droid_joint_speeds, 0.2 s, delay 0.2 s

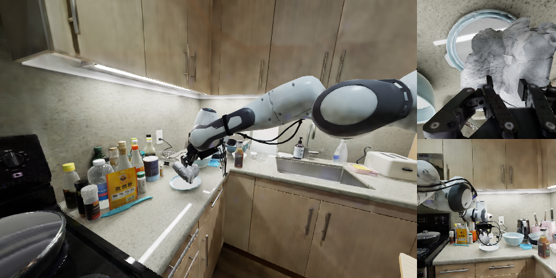R joints -2 56 11 -61 -10 143 -5, 880 82 128, 43 7 -90, -24 97 -4, 37. Camera 268 438 434, 76 -62 -21, -63 -77 3

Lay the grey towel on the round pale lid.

[0.01, 0.09, -0.04, 0.00, 0.00, 0.10, 0.09, 1.00]
